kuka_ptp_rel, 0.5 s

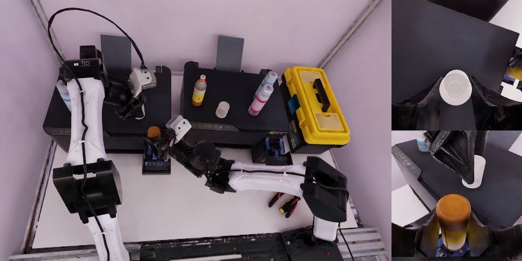R joints 58 121 78 44 16 0, 369 186 207, 75 66 2, 66 -75 1, 35. L joints 1 126 131 -81 47 74, 458 213 215, 17 -74 -65, -98 -21 -2, 37. Camera 36 211 821, 46 -22 -86, -20 -97 15

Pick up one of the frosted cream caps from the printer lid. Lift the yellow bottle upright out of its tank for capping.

R: PTP_REL {A1 0.08, A2 -1.62, A3 1.01, A4 -1.08, A5 0.46, A6 -0.54}
R: GRIP(0.0)
L: PTP_REL {A1 0.07, A2 -0.75, A3 -0.61, A4 0.35, A5 0.30, A6 0.17}
L: GRIP(0.0)
